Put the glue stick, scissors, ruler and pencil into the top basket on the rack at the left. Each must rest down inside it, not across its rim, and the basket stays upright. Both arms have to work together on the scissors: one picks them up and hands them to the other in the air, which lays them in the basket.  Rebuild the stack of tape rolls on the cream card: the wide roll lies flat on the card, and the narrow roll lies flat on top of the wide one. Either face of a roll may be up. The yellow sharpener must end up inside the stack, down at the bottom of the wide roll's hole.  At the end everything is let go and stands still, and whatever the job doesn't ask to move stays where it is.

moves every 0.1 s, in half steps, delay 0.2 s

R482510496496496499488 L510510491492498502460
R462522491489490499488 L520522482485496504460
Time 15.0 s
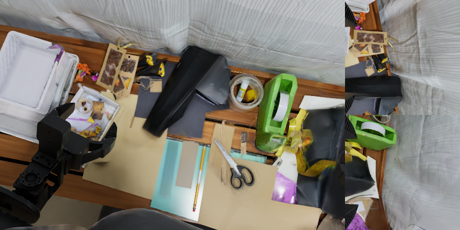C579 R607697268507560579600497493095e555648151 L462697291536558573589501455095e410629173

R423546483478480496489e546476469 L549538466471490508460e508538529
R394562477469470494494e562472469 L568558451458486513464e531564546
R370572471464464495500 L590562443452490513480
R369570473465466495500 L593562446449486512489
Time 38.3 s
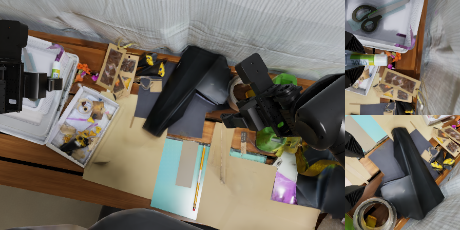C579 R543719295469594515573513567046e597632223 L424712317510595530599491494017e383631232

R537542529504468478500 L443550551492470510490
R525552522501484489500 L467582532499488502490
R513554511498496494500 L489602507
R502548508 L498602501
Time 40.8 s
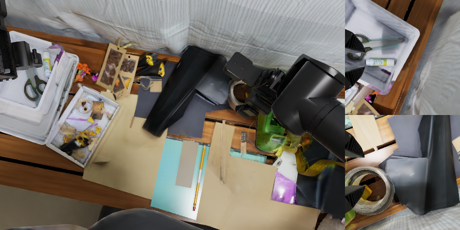C579 R551733303483598512555499584046e592628235 L417714323496597524599501515020e389636239

L613510413489516499500
L615512413489516499500
L614512417491516498500
L615516419491514498500
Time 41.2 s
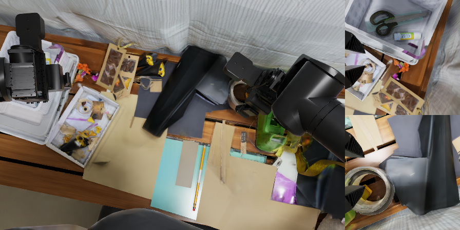C579 R551733303483598512555499584046e592628235 L436715308497598518600501507019e393641234

L615518421491514498500e533524501
L618520423491514498500e537524507
L614522424492514500500
L620526424494512500500
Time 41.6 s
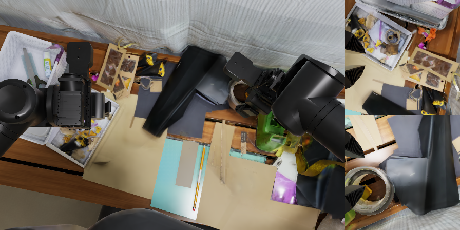C579 R551733303483598512555499584046e592628235 L461719290499599511600501496019e402648231

L619530426494510500500
L616534429494508500500e568530500
L614536432494508500500e570524506
L616536431494510500500
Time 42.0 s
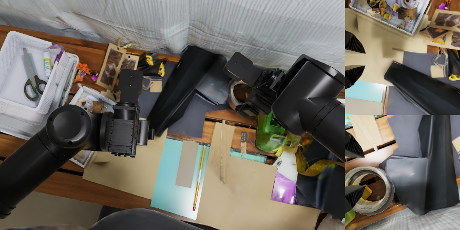C579 R551733303483598512555499584046e592628235 L485725276500600507599501490019e416655230

L616536431494510500500
L612540432494510500500
L608542433494510500500
L582558449494506500500e564502524
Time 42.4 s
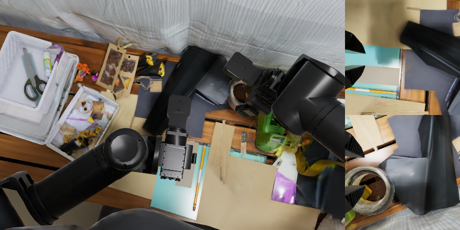C579 R551733303483598512555499584046e592628235 L506732264500600504599500484019e430659230

L557574464496504501500e549498535
L518570489
L507552494
L496528501
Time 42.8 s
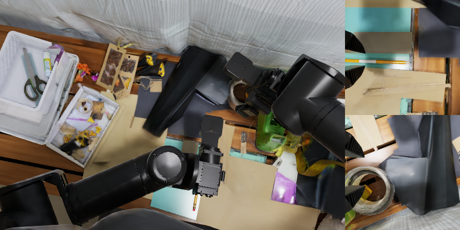C579 R551733303483598512555499584046e592628235 L521744255501600500598499481019e443660233

L498510501
hold
hold
hold
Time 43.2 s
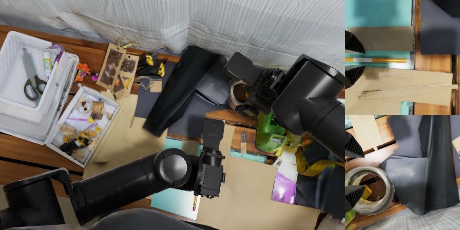C579 R551733303483598512555499584046e591628235 L522749255500600500598500480019e445659234

hold
R499514498 L499508498
R501526498 L501516496
R497538497 L499520496
R494542500 L499520498e499498521
R492544500 L498518501e499496525
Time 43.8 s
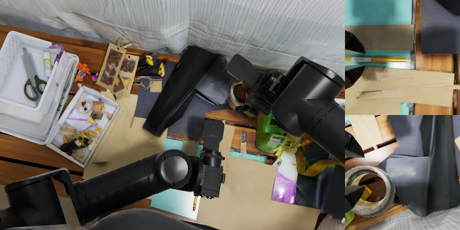C579 R551737304483598512555499584046e589629235 L522752254500600500598500480019e446659235

R492544500 L493518506
R492538500 L494510502
R494532500 L496504501
R498518501498500501474 L500500500500498500481
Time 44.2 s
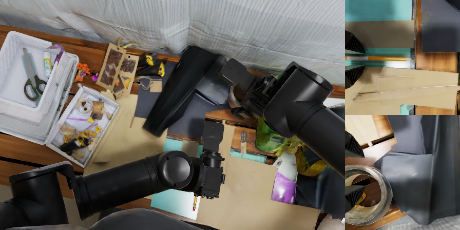C579 R550745304483598512555499584046e584632236 L522755254500600500598500480019e446659237

R499506498498500501474 L498500501500498500481e493496521
R498500501500498500474 L499500498500500500488e492496525
R496498501500498500486 L495502505501502502494
R496496501501500502479 L498478501500500500494
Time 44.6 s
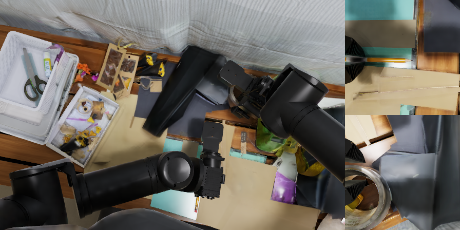C579 R550748304483598512555500584021e581634237 L522755254500600500598500481006e446659239

R498496501501500502483 L498456501500498500494
R500478500500500500484 L481428507
R499458498500500500484 L462408514498496499494
R498432501502500499484 L427420536499490498494
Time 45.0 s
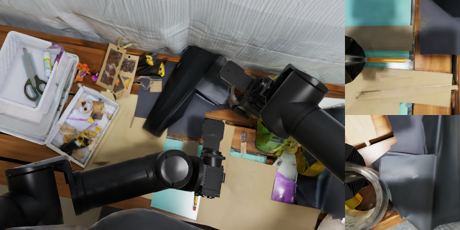C579 R549747303483598511554500584017e584633236 L520746255500600501598501481006e440658240

R498416499 L403440547498486499494e391478527
R486434471 L379454558498482501494e382466532
R475458445e537508455 L380452561500484500494
R449484402e526530437 L379454558498484501494
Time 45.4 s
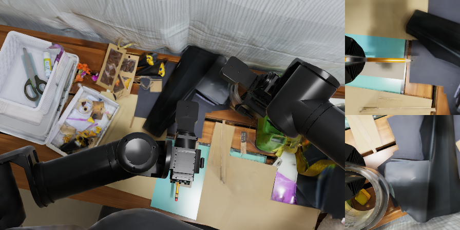C579 R550733301484598512555498583017e591630233 L502733266500600501600500490006e422654243

R433492383 L380456555498484499494
R407498384 L381458559498482499494
R394502398 L377462560496482501494
R380502408 L378466562496482501494
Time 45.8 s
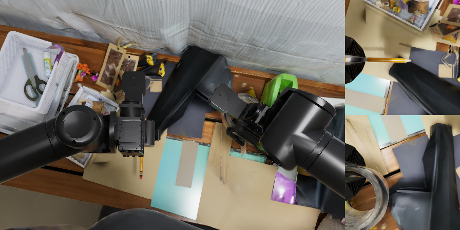C579 R539732280485598512555498583017e593636222 L477724280501600501600499501006e401643247

R380504410 L378470564498482501494e421406530
R381504414 L379474566498482501494e433406528
R383504413 L376478569497482503494
R409514431 L372484572497480503494
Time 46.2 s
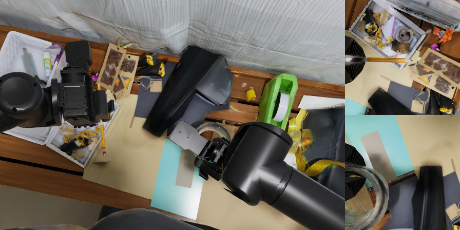C579 R519733265484598512555498584017e584646215 L456718292501600501599498511006e387630250

R435526451 L375488573496478501494
R473548478 L373490576496478501494
R487562489 L374488578499478502494
R503552497 L382492575501478502494
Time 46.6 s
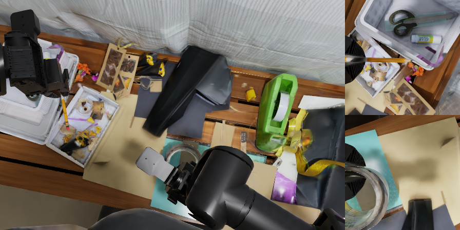C579 R502739252482598512555500584017e573653209 L428714309501600500597499524006e379615254

R502532499e504496514 L391496571498478501494
R499512504e506494515 L423532552498484501494
R500502506 L457566534499488498494
R497498505 L491592506497492497494
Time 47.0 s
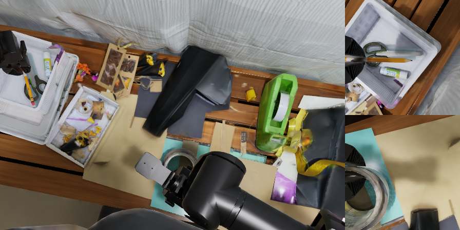C579 R502747251483598511555500584017e572653209 L406715324499600501594501534006e381615258

L497596505499494498494
L507576502
L504552501e532532512
L502520508
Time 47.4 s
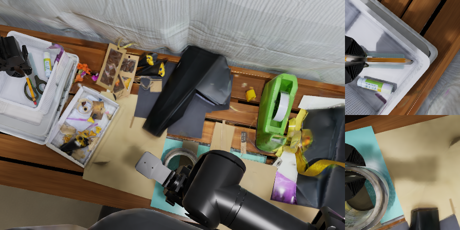C579 R502747252483598512555499584017e572653210 L404734323500600500594500535006e388624260

Re506496509 L504504507
Re506496509 L502496508
R504502501 L502498508
R504502499 L502498508
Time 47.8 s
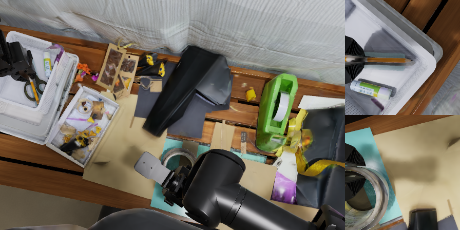C579 R501746252483598512555500584017e572653211 L404737324500600500594500535006e391627261

L504498507
L502498506
L499498502
hold
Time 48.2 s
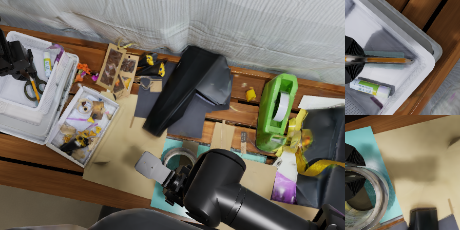C579 R502746252483598512554499584017e572652211 L405737324501600500593499536006e391627261

hold
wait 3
R500500500500500500516 L500500500500500500515
R500500500500500500516 L500498500500500500515
R500500500500500500514 L500498500500500500513
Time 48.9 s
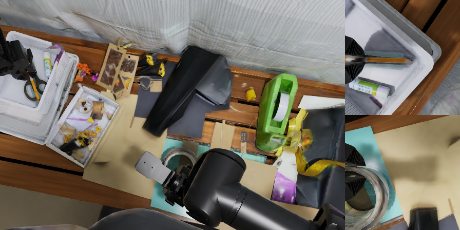C579 R502746252483598512555499584018e572652211 L405736324501600500593499537008e391627262

R499500498500500500507 L498500501500500500506
R503478495 L498480501
R507458494 L500456500
R512434497 L501416498
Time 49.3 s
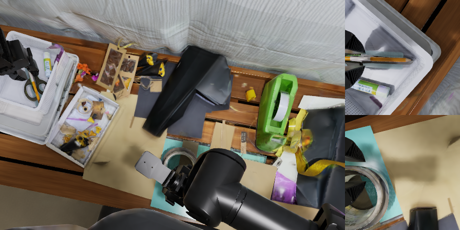C579 R503745252483598512554499584032e573652211 L405735324501600500593499537020e389625261

R518420497 L507388494
R536440527503488495512e539470543 L531408477502508501525
R555468558503474489512e549444590 L557442460502516501525
R589486600509464481510 L596482426500526500520
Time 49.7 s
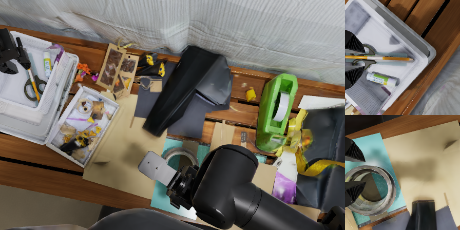C579 R506732251483598510552500586035e578648214 L407716324500600502593500536026e382618257

R599492608508460477500 L612500416502528499508
R611494613510458475500 L625508404501530498500e502532468
R609492613510456475500 L624510407502528499500e512550468
R611492611510456475500 L629508409501528498500
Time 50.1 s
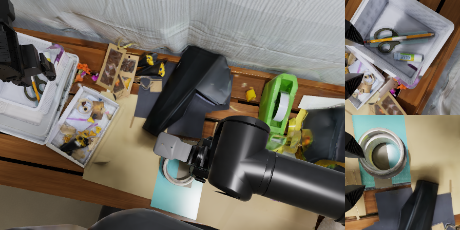C579 R523730271492599512526491596044e587631234 L427714309499600503598500518045e379616252

R609492612508456475500 L627506410501528498500
R608500608507458473500 L629506409501528498500
R608506610509458473500 L629506411503528495500
R593542591505472482500 L630506413503528495500
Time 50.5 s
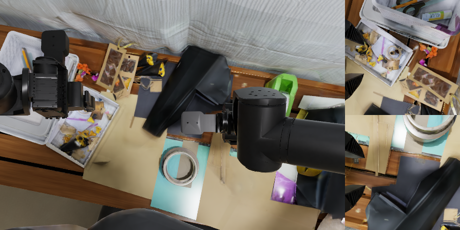C579 R543729293504599517492484598044e588615247 L451716291499600505600501499045e385628247

R584572581502488491500e472546495 L627504412501528498500
R556572547e471562485 L629506411501528498500
R535556524 L628510414501530498500
R507528511 L614540430501522498500e583552500
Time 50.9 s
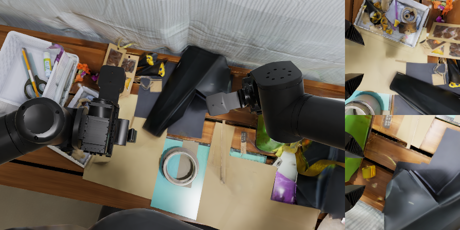C579 R559740309509598520477483596044e584615250 L476717275501600508598501480045e398642244

R505508503 L598570449501514498500e582542503
R500500500 L561570471500508500500
L535554484
L512528499
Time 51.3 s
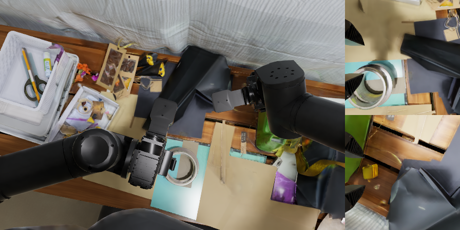C579 R560743311509598520478483596044e581619249 L494726264504600509595499469045e411651243

Re502510493 L506508498
Re502510493
R499504496
hold
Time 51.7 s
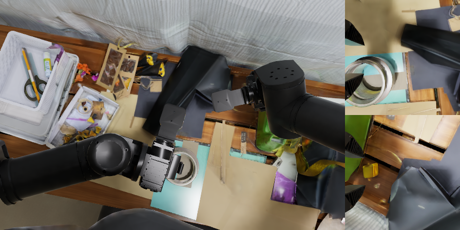C579 R560743311509598520477483596044e582620248 L497731264503600509595500468045e415653243

hold
hold
hold
hold
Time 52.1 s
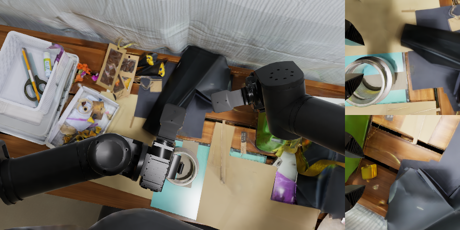C579 R559743311509598520477483596044e582620248 L497731264503600509595500468045e415653243

hold
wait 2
R501514504 L502514499
R502530508 L502528501
R502540506 L500538500
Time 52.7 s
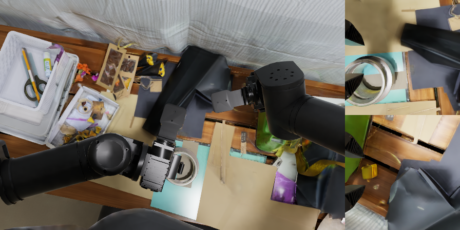C579 R560744311509598520478483596044e580622248 L498732264504600509595499468045e415653243

R502544508 L501542502
R505540509 L501544502
R502536508 L499542504
R502518506501500498468e477528485 L497536503
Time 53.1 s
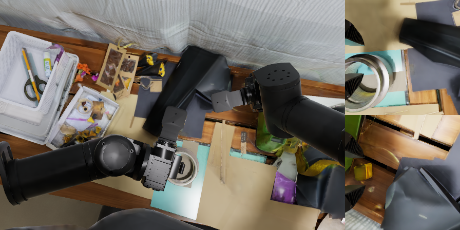C579 R561751312509598519477483596044e575627247 L498739264504600508595499468045e417654243

R500506500501500498468e497516488 L499532502
R495502497501504502475 L499518502501498502474
R496500499501500502485 L498504501501498502474
R496500499501500502485 L500498500500500500473
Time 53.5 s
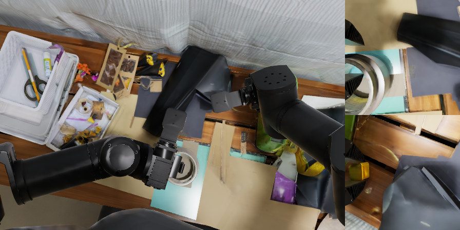C579 R561755313511597520477483596028e570631245 L498746264503600508595499468040e420654243

R496500499501500502485 L500500500500500500486
R493482496 L500498500500500500480
R492462492 L500498500500500500484
R484422486 L500480500500500500485
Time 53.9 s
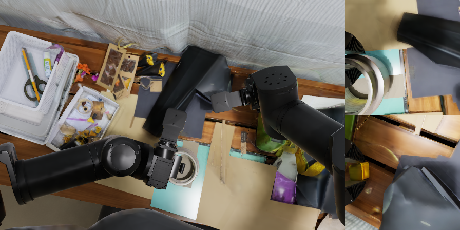C579 R561754312510597520478482596028e574629245 L498746264503600508595500469016e420654243

R477394475e592446490 L500460500500500500485
R440408462499494511490e575464480 L488434508
R410434452495494520490 L472416510
R390462438494492524490 L434436524
